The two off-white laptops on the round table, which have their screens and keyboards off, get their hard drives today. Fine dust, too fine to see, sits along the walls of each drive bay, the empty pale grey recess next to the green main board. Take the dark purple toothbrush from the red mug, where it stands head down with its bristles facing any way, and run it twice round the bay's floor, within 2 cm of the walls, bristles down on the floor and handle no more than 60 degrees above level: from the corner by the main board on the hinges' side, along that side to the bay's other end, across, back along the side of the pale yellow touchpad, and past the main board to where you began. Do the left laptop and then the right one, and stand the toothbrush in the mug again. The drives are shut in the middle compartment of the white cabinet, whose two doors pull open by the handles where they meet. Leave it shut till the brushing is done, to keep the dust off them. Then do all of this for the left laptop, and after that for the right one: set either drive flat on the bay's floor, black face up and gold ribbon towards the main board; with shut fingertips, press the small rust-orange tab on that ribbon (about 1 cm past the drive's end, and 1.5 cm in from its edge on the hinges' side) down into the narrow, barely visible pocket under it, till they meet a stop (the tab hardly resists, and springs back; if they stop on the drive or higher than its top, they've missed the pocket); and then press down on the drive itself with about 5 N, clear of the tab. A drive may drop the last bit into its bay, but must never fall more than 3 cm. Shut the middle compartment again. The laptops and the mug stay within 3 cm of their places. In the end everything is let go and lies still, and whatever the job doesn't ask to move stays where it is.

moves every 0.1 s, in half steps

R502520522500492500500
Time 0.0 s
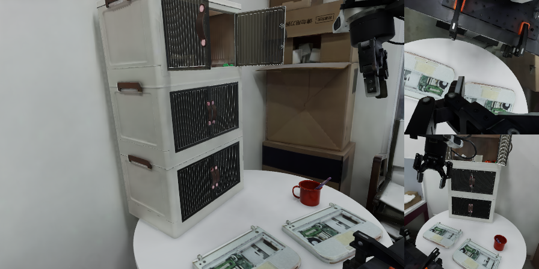C515 R591522375505597477431486429087e631418287

R504540545503486501500
R506558567503478501500
R509554560502480499500
R509558565502478499492
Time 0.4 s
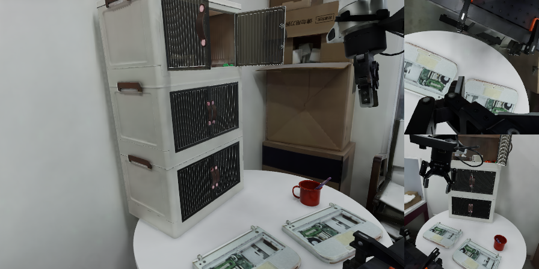C515 R592529381505597478436487424086e628416294

R508558573502476499492
R508560585504472500495
R507546571503478498500
R509550575503478498500
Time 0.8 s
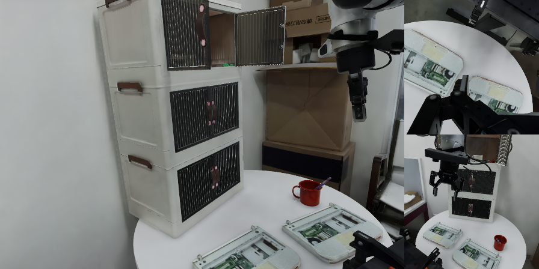C515 R592537390507598481444487418079e623413306

R506552578503476498500
R509560586504472500500
R508548573503476498500
R509552575502476496492
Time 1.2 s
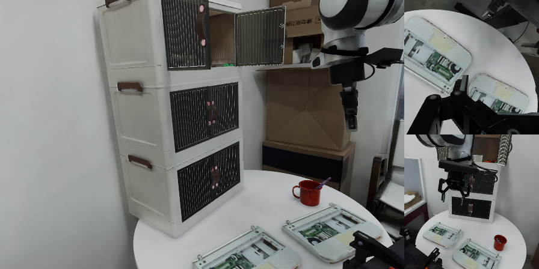C515 R593545398508598483453488412078e617411317

R509556579503476498492
R508562589503472498494
R508550573503478498500
R507554576503478498500
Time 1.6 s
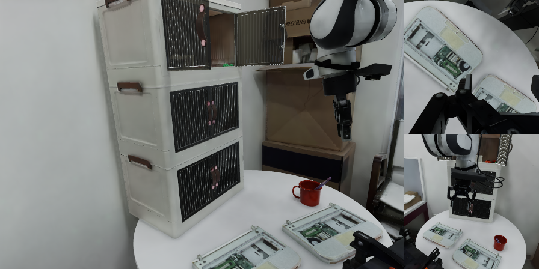C515 R594552407510598485463490408071e611412329

R504558578504476500500
R502562586504474502500
R501552570503480501500
R501554574503480501492
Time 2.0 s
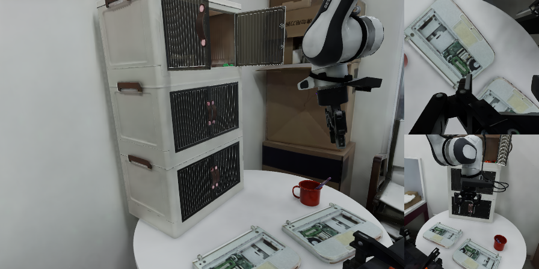C515 R595560416512599488473492404070e605416340

R502558579504478502492
R503564588504476502494
R503552573504480502500
R507556576504480502500
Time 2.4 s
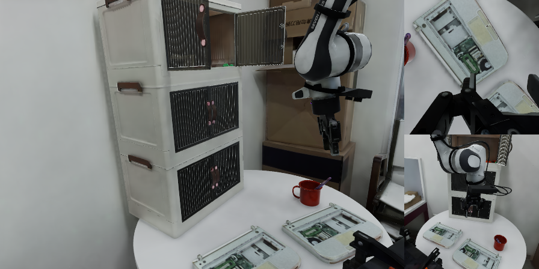C515 R596568425513599491484493402063e599420350

R505560580504478502500
R504564587505476504500
R500554573502482503500
R501558574502480503500
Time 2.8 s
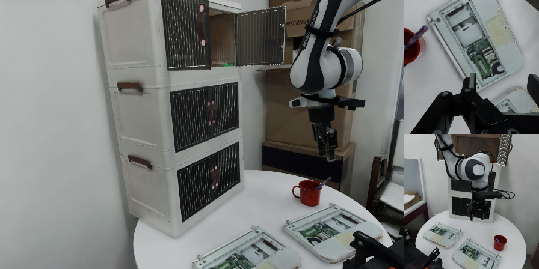C515 R597576434514599494494494400063e595426359

R499562578503478505500
R500566587505476504500
R499554574505482504500
R500558575505480504500
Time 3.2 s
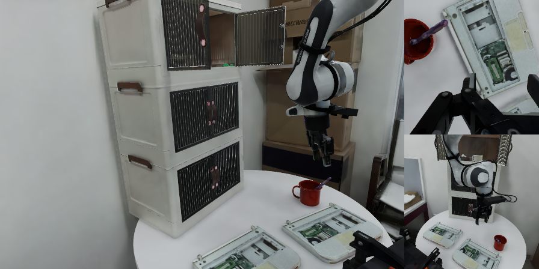C515 R598584443514599496504496400063e593434368

R497560579505478504500
R498564584504476507500
R499554574503482505500
R500552568503484505500
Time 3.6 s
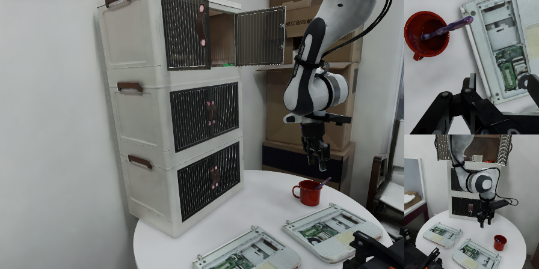C515 R598591451514599498514497401063e593441375

R498544562505484504500
R495538557505486504500
R496532550505488504500
R497528544503488505500
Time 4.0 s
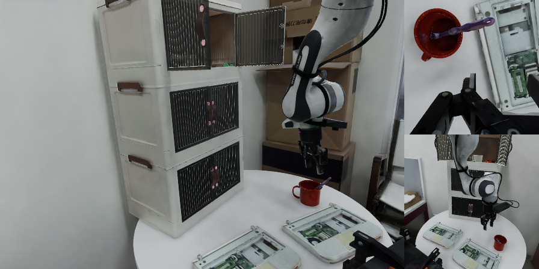C515 R598597457514599500520498402063e593447379

R496522540503490505500
R499520536503492505500
R498516534505492504500
R497516533504492502500
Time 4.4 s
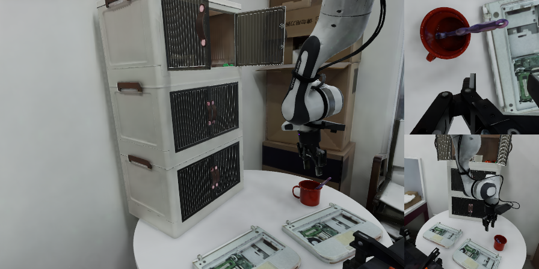C515 R599599460513599501523498403063e594450382

R496516531504492502500
R496512528502494503500
R498508523502494503500
R500504519
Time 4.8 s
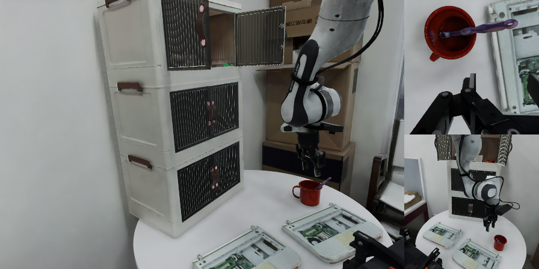C515 R598601462513599502525498403063e594452383

R500502514
R498500513
R497500514
R497500511
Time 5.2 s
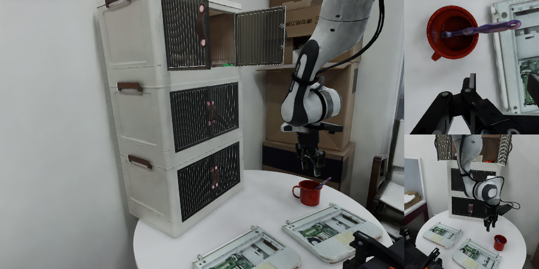C515 R598601463512599502526499403063e594452383

R498502508
R500502504
hold
hold
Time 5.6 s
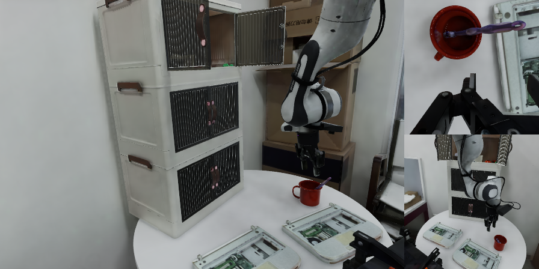C515 R598601464511599503526500404063e596452383

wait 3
R509454495501506506500
R516408488503512512500
R522364482503516520500
R525332468502518522500
R519362458497514518495
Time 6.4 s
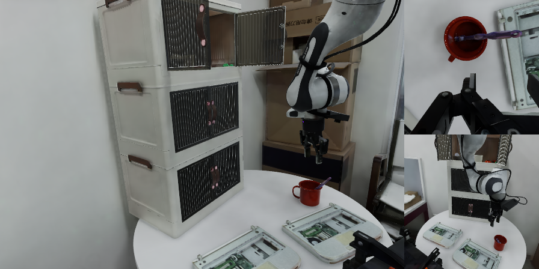C515 R602587467505600506520505402062e601444379

R513360445497514518495
R506362437497516521500
R503352432497520525500
R507340428498520527500
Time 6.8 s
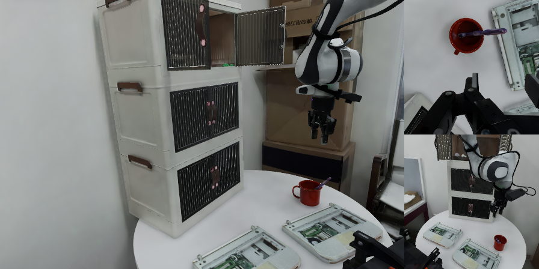C515 R605568465497600508512508401058e607432368

R508332422499522529500
R502376428498516523500
R498378424498518523500
R490378419497520525500
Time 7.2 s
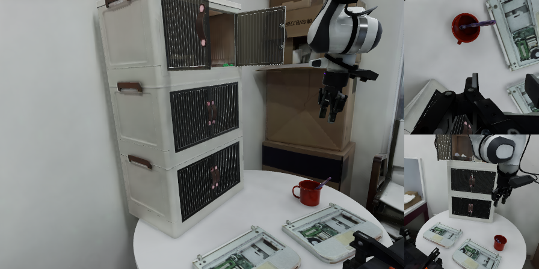C515 R608549460487599510501511401058e611422354

R490364415499526529500
R489352406502530534495
R487348395503536536495
R485390408501526528495
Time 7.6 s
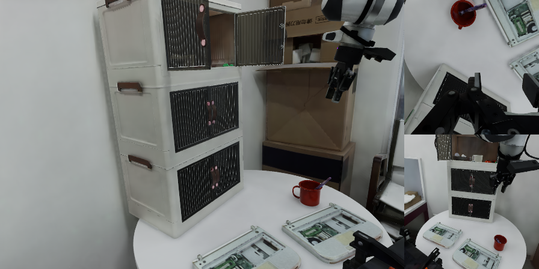C515 R608529453476596515486512402053e613415338

R482408403499530529500
R477422402498536532500
R474438401500544535500
R475448398500546535500
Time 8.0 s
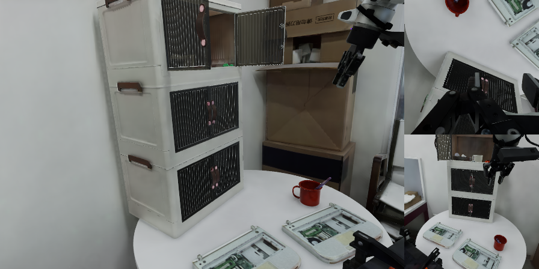C515 R606518444467592522469511406052e613412323

R475476403500548535500
R476500412502550534500
R482540429503554531495
R485568441503554528495
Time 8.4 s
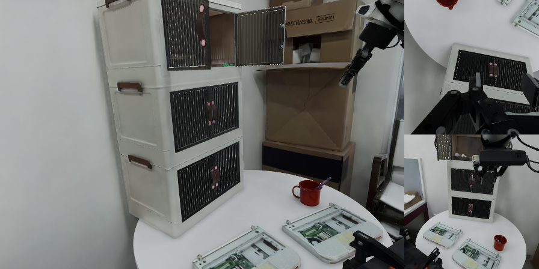C515 R605519435460586532447507416048e613411311

R486560455501540521500
R488568470502532518500
R491570485505528516500
R495584496505530516500
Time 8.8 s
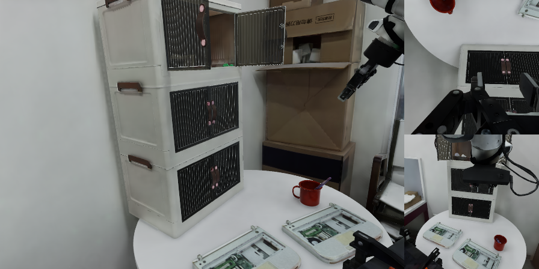C515 R604528432459581542432503427046e614411312

R497572495502522511500
R501580502500520507500
R505584511500520507500
R505592520503522508500
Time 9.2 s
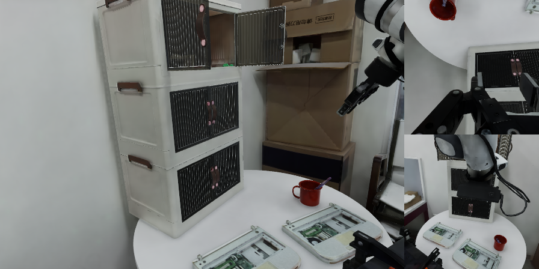C515 R605539432461579547424501435046e614411321

R505574520501516506500
R510578527500516504500
R512582535502516503500
R513588539503518505500
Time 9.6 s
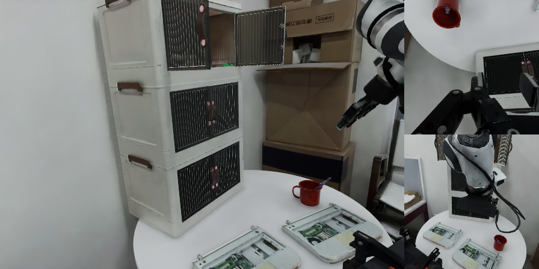C515 R607550434463578551419500441046e613414334

R508572532502514503500
R510576536502512503500
R509578541505514504500
R512584546506516506500
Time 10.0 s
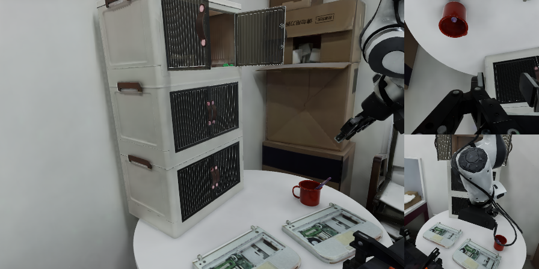C515 R609562438466577554415499447046e611418347

R510568539506512506500
R514574541505512504500
R516576544507512503500
R519582549508514505500
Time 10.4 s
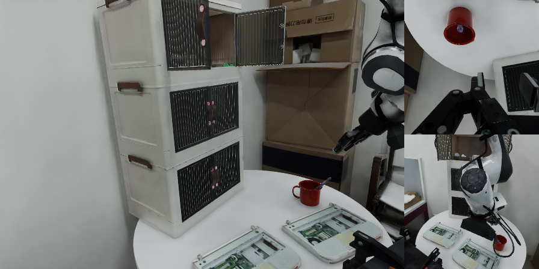C515 R611572442468576556412498452046e609424358

R516566542507512503500
R519572542507512503500
R521574546508512502500
R523576549508514502500
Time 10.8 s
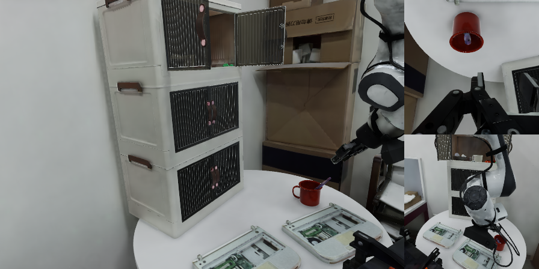C515 R613583447470575559410497457046e608432368

R522564543507512500500e464562560
R521560538507510500500e460560553
R518550536507510500500
R511542533507508500500
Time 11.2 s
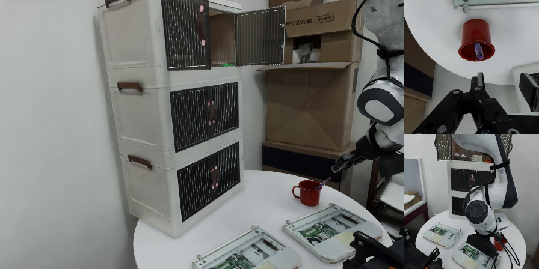C515 R616592450472574562408497461046e605440376

R508534532506508501500
R508526528504506500500e458538524
R509520525506506499500e455534518
R505516523504506500500
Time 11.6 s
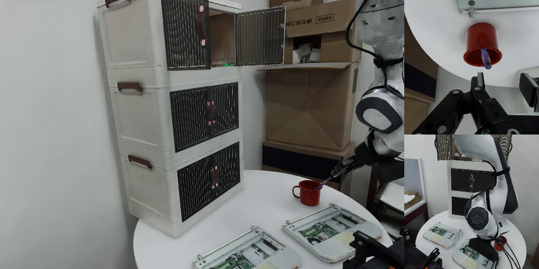C515 R618597453473573563407498463046e603445380

R501514521504506502500
R502512522504506502500
R505510523505508504500e460526511
R505504520504508502500e457522506
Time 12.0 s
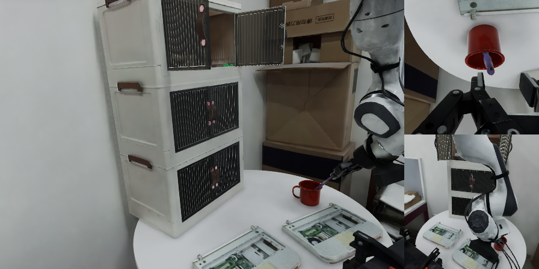C515 R618600454474573563407498464046e600448382

R502500515504506502500
R497496514504504502500
R496492512504504502500
R500490512504506502500
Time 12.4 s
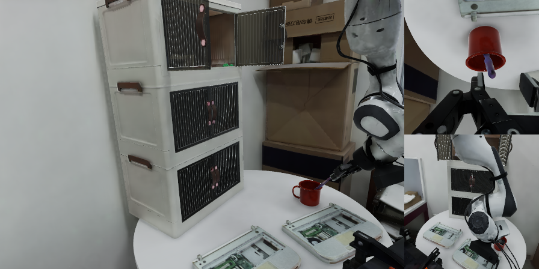C515 R618601454474573563407499464046e597450382

R501490513504506502500
R499492510
R496494505
hold
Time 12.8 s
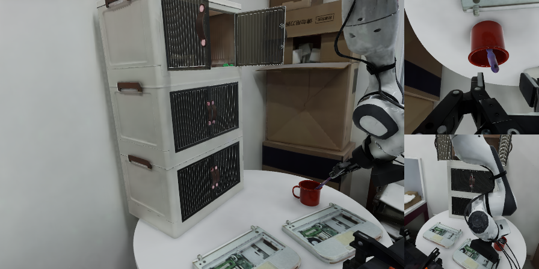C515 R618600456475572565406498466046e596450382

hold
hold
R502500496
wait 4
R495518515
R488538531
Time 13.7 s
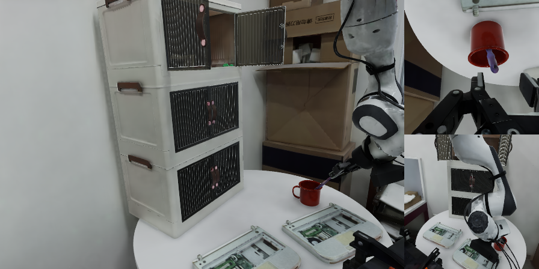C515 R618600456475572565406498466046e595451382

R485556547
R479570558
R482562547e476570529
R485560544e475570527
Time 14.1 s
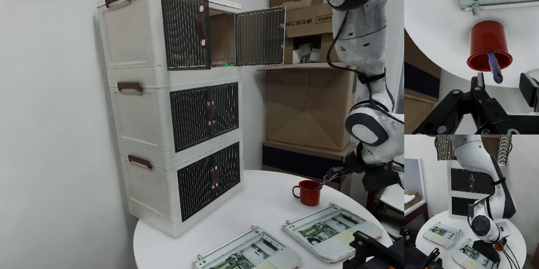C515 R615607462475571565406498466046e593458386

R489556542
R489550542
R492538536
R494534532
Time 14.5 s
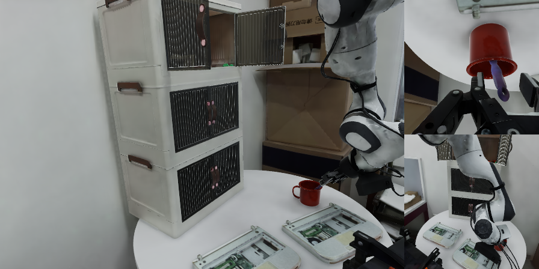C515 R614613466474571565406498466046e591465388

R494530528
R492528526
R493526523
R492526521
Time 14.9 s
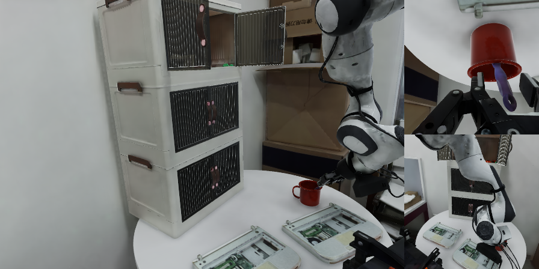C515 R613615469474571566406498465046e590468389

R491526520
R493528519
R493524516
R496520512
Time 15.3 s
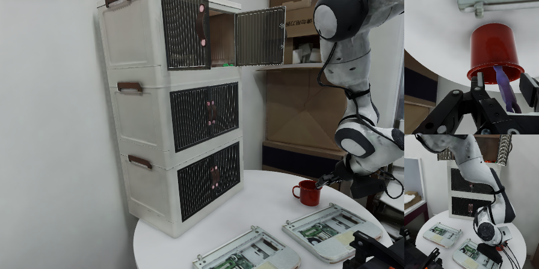C515 R613617471473570566406498465046e590471390

R496516509
R497512507
R499510506
R498508504
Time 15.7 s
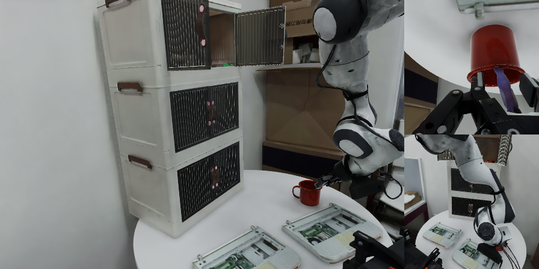C515 R612618472474571565406498465046e590472390

R499506503
R501504502
hold
hold
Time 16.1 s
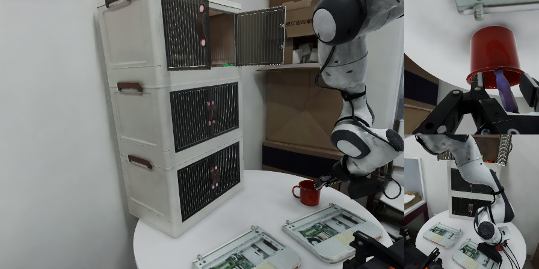C515 R612619472475572565406498466046e590472390

hold
hold
hold
R503498501501500502460
R500498500501500502460
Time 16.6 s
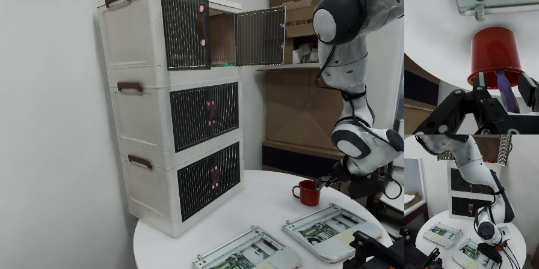C515 R613619472475572565406498466038e590472390

R500498500501500502460
R497498499501500502468
R496498500501498502477
R496498500500498500487
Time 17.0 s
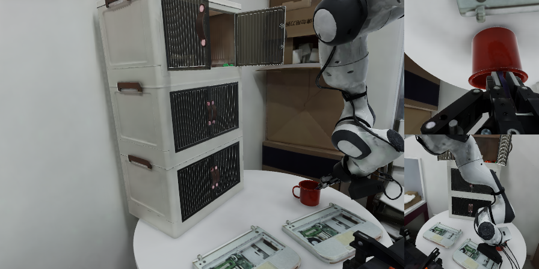C515 R613619472475572565406498466013e590472390

R496496500500498500488
R496496500500498500488
R496496500
R496496500
R496496500
R497498499
R500466496
R504436491
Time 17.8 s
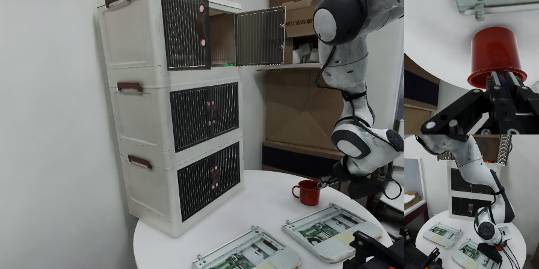C515 R612619472475572565406498466012e590471390

R505390485
R508354479
R503342470495494496490
R492342460490488492490
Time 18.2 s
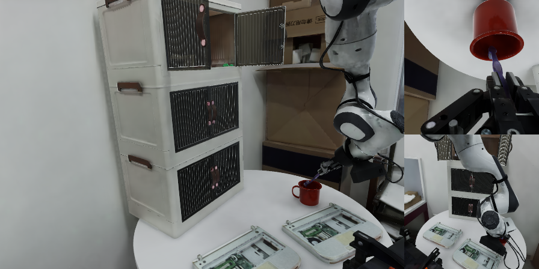C515 R613602473474571565407499463012e592459386

R472380451484478486490
R460420447480468482490
R450456446475462478490
R450478449475460475490
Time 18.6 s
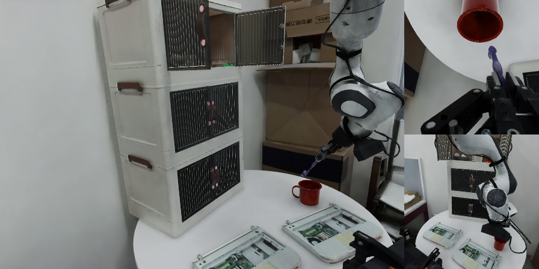C515 R607589470469578554415503447012e591447379

R449488452476460473490
R448490454478462472490
R444490455478462469490
R442490456480462468490
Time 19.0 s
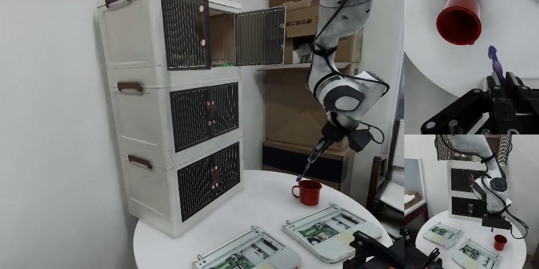C515 R598589465470587539430507429012e586445376

R438490454483462468490
R436490453484462467490
R433492449485462465490
R433494449487462463490
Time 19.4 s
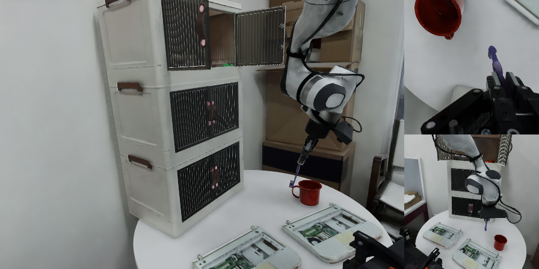C515 R586588461476594526450511414012e579444371

R430496447488464462490
R430498447490466461490
R453500458494476471490
R456504459495480470490
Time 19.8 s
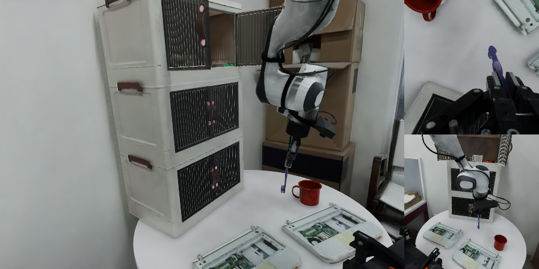C515 R572588454485597518469512406012e569444365

R459510460496478467490
R470510467497482469490
R459514464498482466490
R451516462497482464490
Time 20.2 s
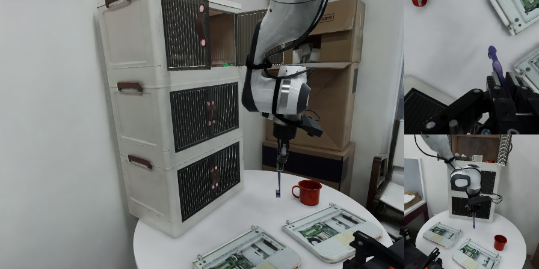C515 R563588449495599514482513403012e562445358

R454514463498482466490e430530444
R446516458497482464490e429534438
R443516458497484464490
R444514462500484465490
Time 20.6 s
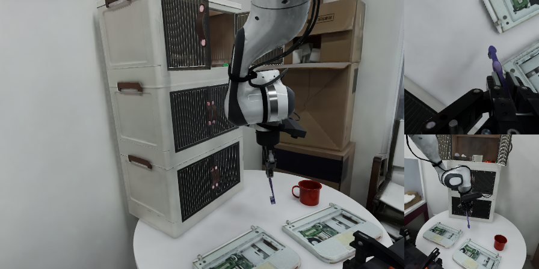C515 R552591441508599512496512401012e553448350

R441514461500486465490
R439516462500486462490
R437516464500488462490
R457512480503492470490
